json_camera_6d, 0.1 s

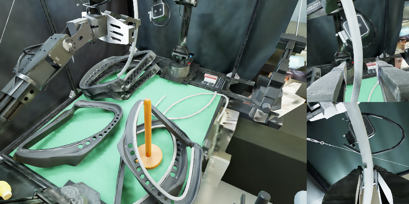R -56 -316 502, -42 56 -72, 86 -1 -51, 11. L -59 -228 537, 57 -51 64, 82 40 -40, 33. Camera 723, 1 -73 -68
{"right": {"position": [-0.056, -0.316, 0.502], "rotation": [0.291, 0.829, 0.477, 0.860, -0.008, -0.510], "gripper": 0.011}, "left": {"position": [-0.059, -0.228, 0.537], "rotation": [0.052, -0.757, -0.651, 0.821, 0.404, -0.404], "gripper": 0.033}}

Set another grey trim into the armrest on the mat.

{"right": {"position": [-0.056, -0.316, 0.502], "rotation": [0.291, 0.829, 0.477, 0.860, -0.008, -0.510], "gripper": 0.000}, "left": {"position": [-0.055, -0.234, 0.542], "rotation": [0.055, -0.751, -0.658, 0.822, 0.408, -0.397], "gripper": 0.032}}
